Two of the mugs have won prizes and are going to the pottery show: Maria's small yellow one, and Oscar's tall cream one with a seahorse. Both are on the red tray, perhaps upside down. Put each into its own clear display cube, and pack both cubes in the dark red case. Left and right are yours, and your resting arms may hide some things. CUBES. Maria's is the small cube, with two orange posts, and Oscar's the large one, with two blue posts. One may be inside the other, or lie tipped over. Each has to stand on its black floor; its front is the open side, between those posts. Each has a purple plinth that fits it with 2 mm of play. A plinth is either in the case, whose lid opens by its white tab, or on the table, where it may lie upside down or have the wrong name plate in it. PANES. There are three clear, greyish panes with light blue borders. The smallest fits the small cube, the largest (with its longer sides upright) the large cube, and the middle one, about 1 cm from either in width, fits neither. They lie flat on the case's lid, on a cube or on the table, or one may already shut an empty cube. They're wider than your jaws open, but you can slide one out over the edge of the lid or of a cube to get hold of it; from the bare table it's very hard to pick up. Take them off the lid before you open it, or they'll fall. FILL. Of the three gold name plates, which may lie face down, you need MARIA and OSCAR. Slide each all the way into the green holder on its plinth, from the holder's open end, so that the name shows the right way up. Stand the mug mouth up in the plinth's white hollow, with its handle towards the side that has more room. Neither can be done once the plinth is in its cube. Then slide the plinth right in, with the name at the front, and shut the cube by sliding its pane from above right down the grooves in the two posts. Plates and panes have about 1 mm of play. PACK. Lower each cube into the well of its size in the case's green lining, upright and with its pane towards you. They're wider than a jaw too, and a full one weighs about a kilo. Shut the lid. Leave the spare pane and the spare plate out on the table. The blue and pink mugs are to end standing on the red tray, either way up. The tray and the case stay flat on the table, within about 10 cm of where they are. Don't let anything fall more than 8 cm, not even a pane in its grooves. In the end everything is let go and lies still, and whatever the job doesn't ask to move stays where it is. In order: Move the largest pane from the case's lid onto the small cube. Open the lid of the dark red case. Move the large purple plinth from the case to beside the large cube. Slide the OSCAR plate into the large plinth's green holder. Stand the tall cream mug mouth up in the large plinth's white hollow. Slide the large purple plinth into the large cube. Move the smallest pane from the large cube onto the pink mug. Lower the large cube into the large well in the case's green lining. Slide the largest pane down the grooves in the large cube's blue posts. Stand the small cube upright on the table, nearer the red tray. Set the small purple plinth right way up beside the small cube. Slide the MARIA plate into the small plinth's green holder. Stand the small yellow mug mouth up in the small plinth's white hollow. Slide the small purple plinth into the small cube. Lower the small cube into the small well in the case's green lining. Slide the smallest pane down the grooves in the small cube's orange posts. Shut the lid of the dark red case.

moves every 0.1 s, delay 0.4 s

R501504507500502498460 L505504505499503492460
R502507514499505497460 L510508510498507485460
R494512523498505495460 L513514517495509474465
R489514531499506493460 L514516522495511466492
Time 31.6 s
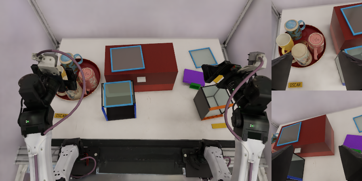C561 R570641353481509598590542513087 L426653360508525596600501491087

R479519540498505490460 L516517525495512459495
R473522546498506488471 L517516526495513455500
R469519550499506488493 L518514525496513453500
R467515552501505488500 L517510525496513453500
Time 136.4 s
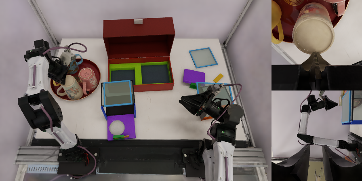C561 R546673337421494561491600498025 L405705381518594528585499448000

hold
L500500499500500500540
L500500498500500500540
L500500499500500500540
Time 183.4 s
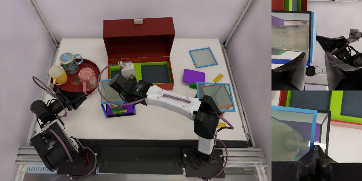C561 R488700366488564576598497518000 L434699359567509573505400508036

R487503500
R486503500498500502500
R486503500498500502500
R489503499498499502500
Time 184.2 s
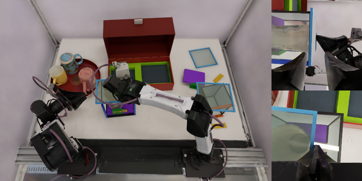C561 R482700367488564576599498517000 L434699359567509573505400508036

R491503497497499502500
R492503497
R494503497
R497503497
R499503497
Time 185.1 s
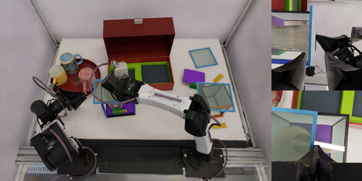C561 R480700367487565575599501517000 L434699359567509573505400508036

R501503498
R501503498
R501502498
R501503498
R501502498
R501502499
R501502499
R501502499
R502502499
R502502499
R502502499
R516492498500500498500 L498499506502500501506
R530482498 L496498511504500503506
R531465492502501498500 L498502517505500503505
R531448488504502500500 L501502521507501505500
R526434486512501497500 L505498523508501506500
R523422485520499495500 L507494524508500505500
R519433483530495487500 L509491518507500504500
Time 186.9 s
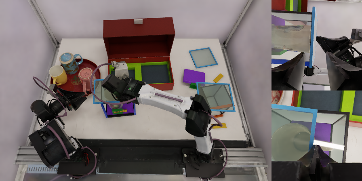C561 R483700364486567573598500519000 L434702360568509573503401510041

R519449483536493480500 L509494512505500502500
R517471488537492473500 L505493509504499502500
R514487493537492469500 L501493507505499502500
R509491497536493469500 L499493506505498502500
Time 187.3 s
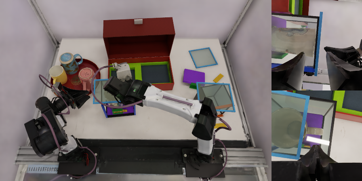C561 R486691357487566574597492523000 L437704364570510570502401511041

R507488497537493471500 L498493505505499502500
R506484495536493473500 L499493504504499503500
R505483492535492475500 L499494504504499503500
R507480493532494478500 L499494503504499502500
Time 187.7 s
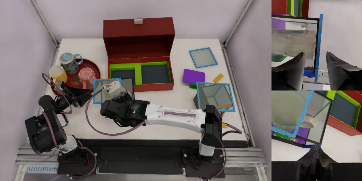C561 R489693346489547587580452536000 L439705366571509570502401511041

R508476493529495482500 L499495503504500502500
R507475495526498486500 L499495503503500502500
R508478495523499489500 L499496502
R509479495521500490500 L499498502
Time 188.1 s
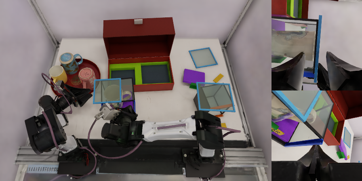C561 R490702340484528595547418532000 L439704366570509571502401510041

R511483494519500490500
R510488494517499489500
R509489495515498490500
R509488497512501493500
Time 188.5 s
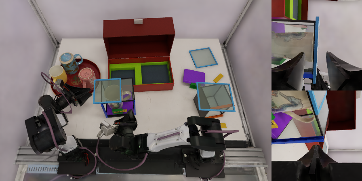C561 R490703337477515596525405520000 L439703367570508571504400508041

R509488498509504495500
R509487501505505500500
R511487503503506503500
R512487504502506506500
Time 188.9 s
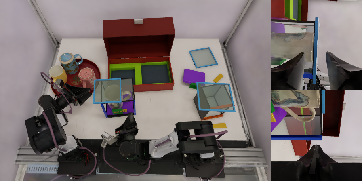C561 R490706334471505595504400507000 L439703367570509571504400508041

R513489505501506507500
R513490505501506507500
R513492505500507506500
R511492504500506506500
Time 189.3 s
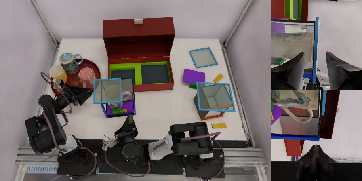C561 R489705333469502595495400501000 L439703367570509571504400508041

R508493503500504506500
R505493502500502505500
R503495502500501504500
R501496502
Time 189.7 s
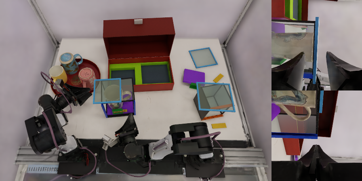C561 R491705333471501596497400500000 L439703367570509571504400508041

R500497502
R500497502
R500498501
R499498500
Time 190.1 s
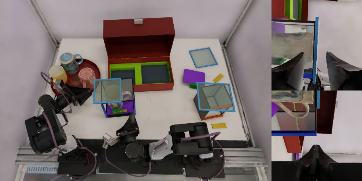C561 R492704333473500596501400500000 L439703367570509571504400508041

hold
hold
hold
hold
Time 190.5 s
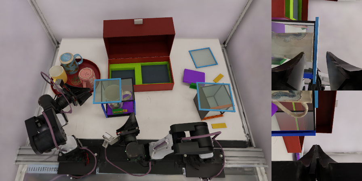C561 R493703333474499597502400500000 L439703367570509571504400508041

L504500505
L508499511501499500500
L511500514
L510502514
L505503511
L504502510
L504502510
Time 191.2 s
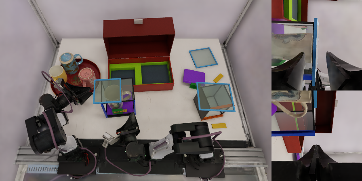C561 R493703333474499597503400500000 L441702368570508571505400507041

L505502510
L506503509
L506502508500500500500
L507502507
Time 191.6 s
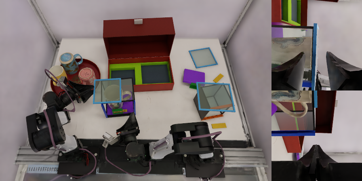C561 R493703333474499597502400500000 L443703371570508571505400507041

L505502506
L502503504
L500503503
L500503503
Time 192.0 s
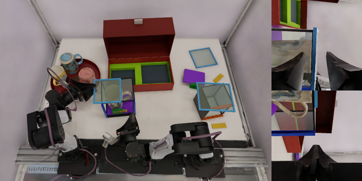C561 R493703333474499597502400500000 L445703373570508571504400508041

L500503502
L500503502
L500502501
hold
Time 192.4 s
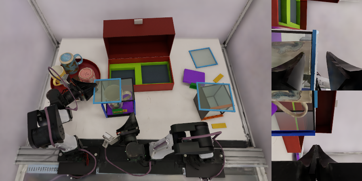C561 R493703333474499597502400500000 L446703374570509571504400508041

hold
L501499500501500500460
L500500500501500500460
L500500500500500500472
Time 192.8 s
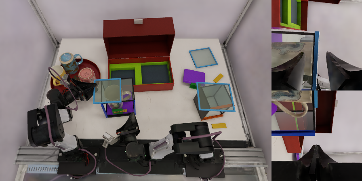C561 R493703333474499597502400500000 L446704374570509571504400508041

L500503499498500500495
L500504499497500499495
L500504499497500499495
L500504499
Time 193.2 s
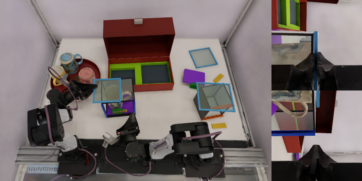C561 R493703333474499597502400500000 L446702374570507571505400505006

L500504499
L500504499
L500504499
L500504499
L500504499
L500503499
L500503499
L500503499
L500502499
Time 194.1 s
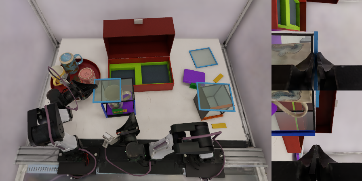C561 R493703333474499597502400500000 L446702374570507571505400506006

L500502499
hold
L501497499498500500495
L501494498496500499495
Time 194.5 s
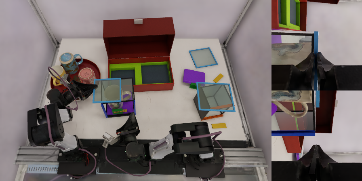C561 R493703333474499597502400500000 L446703374570508571504400507006

L489486505497494498494
L477479514499488498494
L458479528502480498494
L442479540505472499495
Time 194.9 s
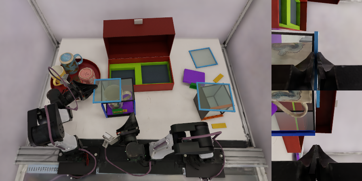C561 R493703333474499597502400500000 L446703374570509571503400509007

L432481548506466499495
L430480549507465500495
L432480546510465503495
L431481544512465506495
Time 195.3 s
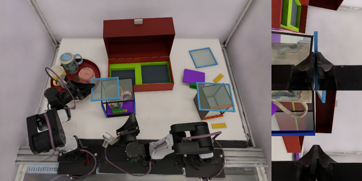C561 R493703333474499597502400500000 L441702376564512576501401515006

L444494534511470507495
L456502525512475508495
L470504515511483509495
L482497508512490507495
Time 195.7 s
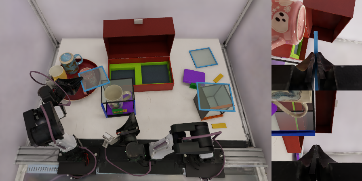C561 R493703333474499597502400500000 L421706389533517593495402519006

L489498505509493504495
L492500506507495502495
L493500504505495501495
L493499503503495500495
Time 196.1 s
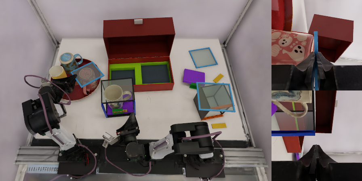C561 R493703333474499597502400500000 L413711395519515597497401516006

L493499502502495500495
L493499502501495500495
L493499502501495500495
L493499502501495500495
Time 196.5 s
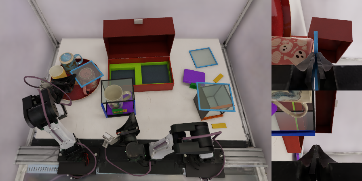C561 R493703333474499597502400500000 L412712396517510598500401510006

L493499502501495499495
L495499501501496499495
L497499500
hold
L501498499
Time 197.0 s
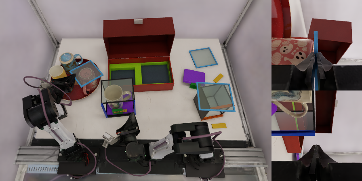C561 R493703333474499597502400500000 L411712396516510598500401510006

L502498499
L502498499
L501499499
L502499499
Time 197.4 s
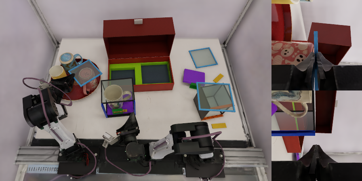C561 R493703333474499597502400500000 L410712397512510599499400510006

L502499499
L503499500
L502499500
L502499500
hold
L501499499
L502499499
L502499500
L502499500
hold
L500499500501501500533
L500499500501501501533
L501498500501501501528
L501494500
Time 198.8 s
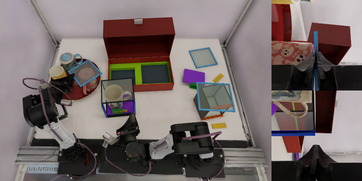C561 R493703333474499597502400500000 L410712396511509599499400510006

L501493500
L500493500
L500493500
L500494501
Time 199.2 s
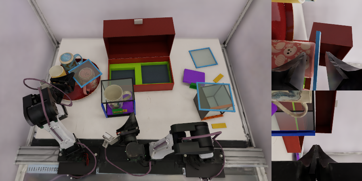C561 R493703333474499597502400500000 L410713396512511599498401511038

L500494501
L500494501
L499494501
L499495501
L499497501
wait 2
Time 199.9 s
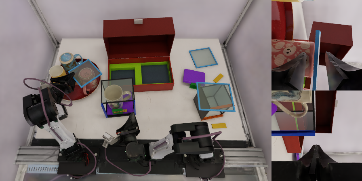C561 R493703333474499597502400500000 L410713396513510599498401511038

hold
R491500511500500501520 L499496488501501501500
R483500522500500501520 L498492476503503502500
R481501529500500501518 L498494466502503502500
